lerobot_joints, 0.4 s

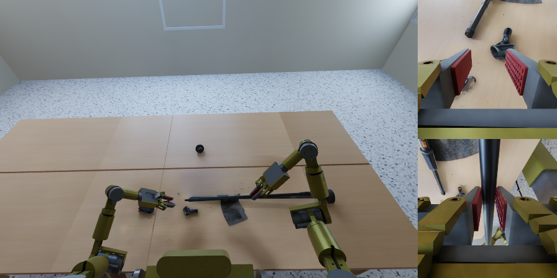R joints -33 80 -107 88 80 -124 -38, 439 -243 292, -22 59 -77, -97 -16 15, 16. L joints -113 -81 103 -100 -55 92 43, 516 210 96, 16 -72 -67, -96 -27 7, 41. Camera -71 -44 1213, 70 2 -71, -1 -100 -3
{"right_j1.pos": -33.1, "right_j2.pos": 79.8, "right_j3.pos": -106.6, "right_j4.pos": 88.1, "right_j5.pos": 79.7, "right_j6.pos": -123.5, "right_j7.pos": -37.6, "right_grip.pos": 19, "left_j1.pos": -113.2, "left_j2.pos": -81.4, "left_j3.pos": 103.1, "left_j4.pos": -100.5, "left_j5.pos": -55.2, "left_j6.pos": 91.9, "left_j7.pos": 43.4, "left_grip.pos": 49}

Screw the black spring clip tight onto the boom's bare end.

{"right_j1.pos": -33.1, "right_j2.pos": 79.8, "right_j3.pos": -106.6, "right_j4.pos": 88.1, "right_j5.pos": 79.7, "right_j6.pos": -123.5, "right_j7.pos": -37.6, "right_grip.pos": 0, "left_j1.pos": -108.4, "left_j2.pos": -73.7, "left_j3.pos": 87.7, "left_j4.pos": -99.0, "left_j5.pos": -61.7, "left_j6.pos": 91.7, "left_j7.pos": 44.0, "left_grip.pos": 49}
